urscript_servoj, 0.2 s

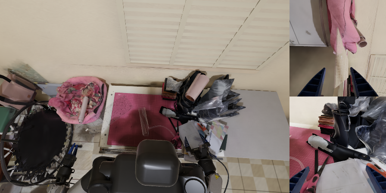R joints 58 -18 -25 -135 61 -36 1, 237 -324 121, 93 25 -28, 26 -96 3, 102. L joints 34 47 0 -46 9 -79 -37, 147 544 0, 98 -12 -14, 14 -2 99, 45. Camera 53 21 1173, 42 1 -91, 5 -100 1
servoj([1.0204, -0.3107, -0.4381, -2.3597, 1.0601, -0.6342, 0.0245]) # right
rq_move(0) # right
servoj([0.5934, 0.8166, 0.0081, -0.7994, 0.1505, -1.3826, -0.6384]) # left
rq_move(142) # left

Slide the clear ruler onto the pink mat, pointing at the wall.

servoj([0.4708, 0.7396, -0.0066, -0.7249, 0.1456, -1.4230, -0.5963]) # left
rq_move(144) # left
